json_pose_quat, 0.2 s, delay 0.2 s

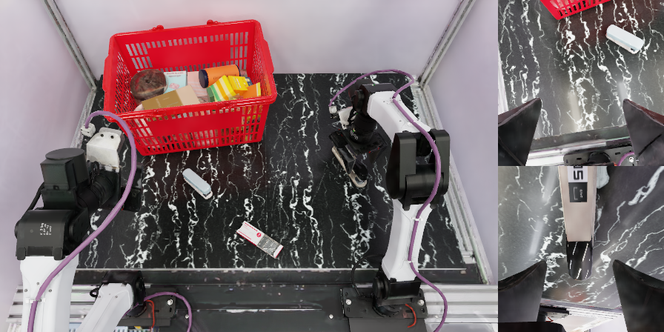R 370 -290 62, -2 0 -100, 41 -91 -1, 75. L 195 300 273, 78 -9 -62, -18 -98 -9, 92. Camera -170 13 957, 51 1 -86, 0 -100 -1
{"right": {"position": [0.370, -0.290, 0.062], "rotation": [0.001, -0.977, -0.211, 0.009], "gripper": 0.075}, "left": {"position": [0.195, 0.300, 0.273], "rotation": [0.001, -0.894, 0.100, -0.438], "gripper": 0.092}}

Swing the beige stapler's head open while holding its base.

{"right": {"position": [0.371, -0.289, 0.042], "rotation": [0.000, -0.977, -0.212, 0.003]}}
